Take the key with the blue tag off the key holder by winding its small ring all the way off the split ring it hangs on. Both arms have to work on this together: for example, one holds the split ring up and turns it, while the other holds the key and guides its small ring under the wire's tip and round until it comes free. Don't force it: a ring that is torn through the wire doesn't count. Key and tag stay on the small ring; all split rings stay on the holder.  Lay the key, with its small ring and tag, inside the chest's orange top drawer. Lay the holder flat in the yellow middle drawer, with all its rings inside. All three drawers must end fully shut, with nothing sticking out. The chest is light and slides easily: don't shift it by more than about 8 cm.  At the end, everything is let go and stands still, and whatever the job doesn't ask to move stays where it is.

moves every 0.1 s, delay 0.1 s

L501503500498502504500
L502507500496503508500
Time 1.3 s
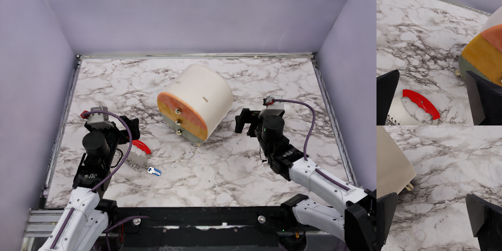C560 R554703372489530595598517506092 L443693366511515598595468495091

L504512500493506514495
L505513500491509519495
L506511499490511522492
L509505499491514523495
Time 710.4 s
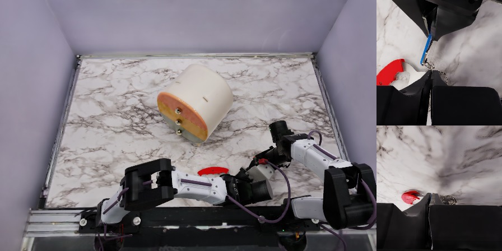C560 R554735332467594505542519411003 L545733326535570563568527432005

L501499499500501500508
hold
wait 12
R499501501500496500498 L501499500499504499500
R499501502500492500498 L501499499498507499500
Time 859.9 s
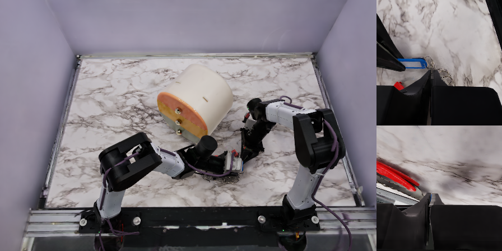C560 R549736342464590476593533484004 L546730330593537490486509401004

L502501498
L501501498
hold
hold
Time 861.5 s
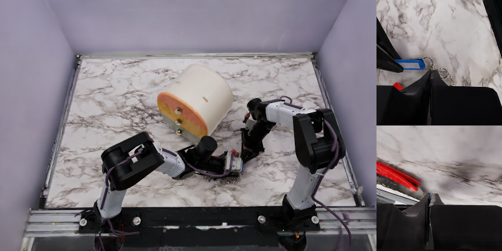C560 R549736342464590476593532483004 L546730330593535489486507401004

R498498501502500507497 L500496500498500494500
R498497501502500508497 L500495500498500493500
R497497502503499508497 L500494501497500493500
R497497502503498509497 L500493501497500493500
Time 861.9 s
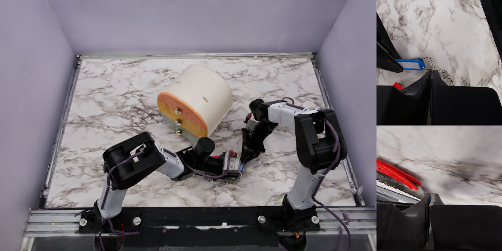C560 R549736342460589477591536481004 L546730329594531489486508401004

R497497502503498509497 L501492501497501492500
R497497502503498508497 L501492501497501493500
R498497502503498507497 L501493501498500494500
R497498502503498506497 L501493501498500496500
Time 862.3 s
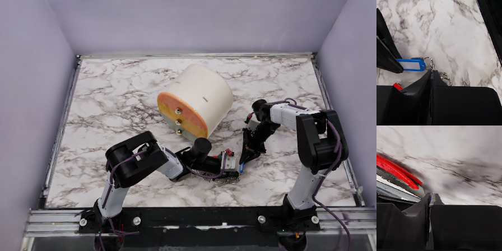C560 R549736342455587477589541482004 L546729330596526488486506401004

R498498502503498505497 L501494501499500497500
R498499503503498504497 L501495501
R498499503503499503497 L501495501
R498499503502499502497 L501496501
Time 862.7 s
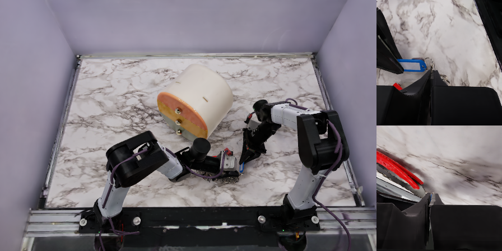C560 R549735342453585478588544483004 L546729330596524488486505401004

R499500502 L501497500
R499500502 L501497500
R500500502 L501498500
L501498500
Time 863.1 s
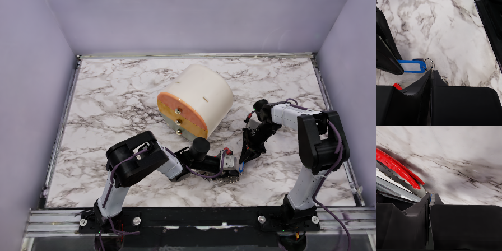C560 R549735342452585478588546484004 L546728330596523488486505401004

L501498500
L501498500
L501498500
L500498500
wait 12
R500501501500500498497 L501500500
R500502501500500496497 L501502500
R501503500500500494497 L501504500501500501500
R502504500499500492497 L501506499
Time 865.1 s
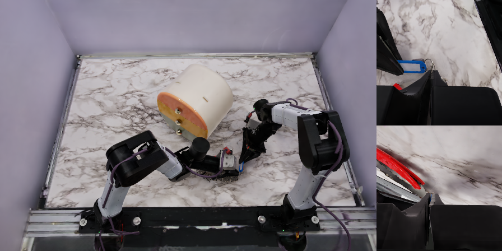C560 R549735342452585479587546483004 L546728330597523488486505401004

R502504500499500491497 L501508499501500502500
R502504499499499490497 L501510499501500503500
R502505499499500489497 L501512499501500504500
R503506499498500489497 L501513498501500504500
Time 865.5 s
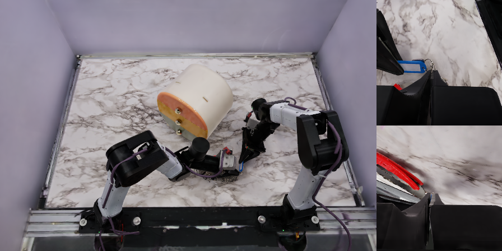C560 R549735342457587478590541483004 L545728330597523488486506401004

R503506498498500489497 L501515498501500505500
R503506498498500489497 L501516498501500505500
R503507497497500489497 L501518498501499506500
R503507496497500489498 L501519498500499506500
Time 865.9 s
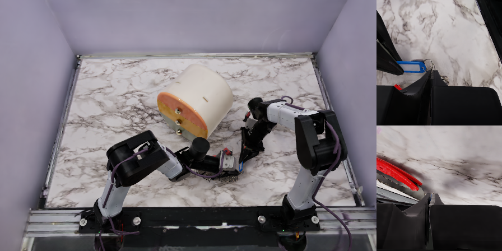C560 R549735343463590478593534484003 L545729330597523488486508401004

R503506496497501490498 L501518498500499506500
R503505496497501491498 L502518498500499506500
R503504496497500493498 L502516498500499506500
R503504496497500494498 L502515498500499506500
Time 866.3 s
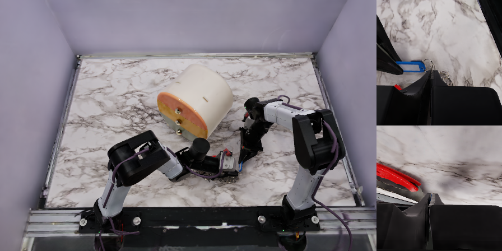C560 R549736343468592478594528483003 L545730330596524488485508401004

R503504495497500495498 L502515498499499506500
R503503495497500495498 L502515498499499506500
R502503495498500496498 L501514498499499506500
R501501496 L500512499499498505500
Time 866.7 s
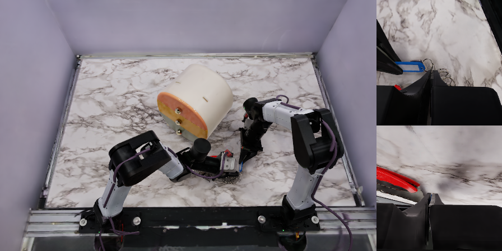C560 R549737343472593477595524483003 L546731330596525488485508402004

R500499497 L498509500499498504500
R500499497 L498507501499499503500
R500499497 L498505501
R500499497 L497505501
